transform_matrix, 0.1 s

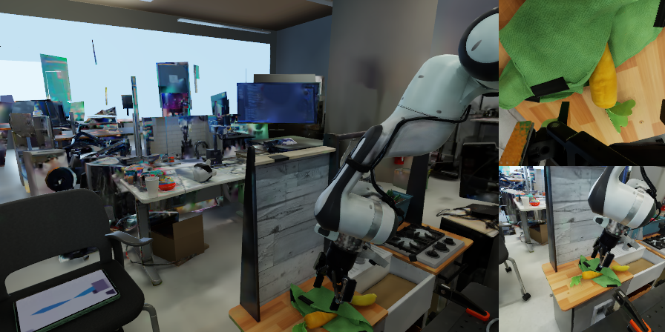R 558 66 85, 9 29 -95, -95 32 0, 85. Camera 115 603 636, 81 -53 -25, -54 -84 0
matrix: -0.303 -0.948 0.093 0.558 -0.902 0.317 0.291 0.066 -0.306 0.005 -0.952 0.085; gripper: 0.085

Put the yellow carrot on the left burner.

matrix: -0.298 -0.950 0.091 0.558 -0.904 0.311 0.292 0.068 -0.306 0.005 -0.952 0.084; gripper: 0.084
